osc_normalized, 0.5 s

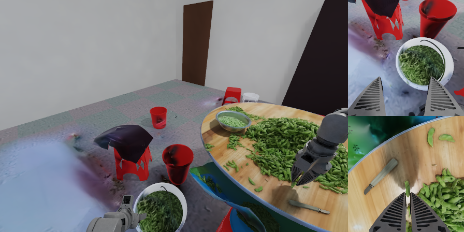R 446 -530 43, 5 -3 -100, 90 44 3, 10. L 435 249 -223, 50 4 -87, 0 -100 -4, 118. Base. Camera 44 25 624, 87 0 -50, 0 -100 -1

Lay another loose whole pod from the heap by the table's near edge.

[-0.038, 0.144, -0.001, 0.007, 0.019, 0.013, 0.83, 0.000, 0.000, 0.000, 0.000, 0.000, 0.000, -0.97, 0.000, 0.000, 0.000]
